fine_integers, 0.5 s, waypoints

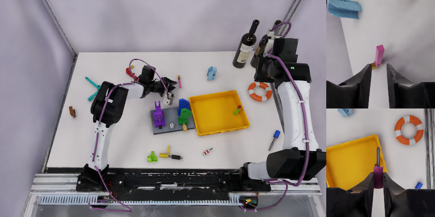R 349 -335 299, 70 -7 -71, -10 -100 0, 13. L 487 -20 46, 17 -89 -41, -46 30 -83, 19. Camera -170 12 970, 49 3 -87, 1 -100 -3
34886,-33479,29850,28680,-1368,11752,1338,48661,-2029,4577,7440,-24324,16256,1921

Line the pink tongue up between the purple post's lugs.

34893,-33480,29844,28690,-1370,11728,0,50133,-4792,2626,7484,-24361,16225,1918
